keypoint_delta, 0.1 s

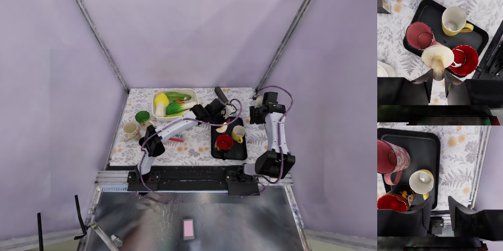R 386 755 465, 6 88 47, 100 -7 0, 36. L 171 751 447, 61 74 29, 41 1 -91, 24. Camera 972, -1 86 51, 100 1 0

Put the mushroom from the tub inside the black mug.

R500500500505499500496500500 L517501473492506495504507478
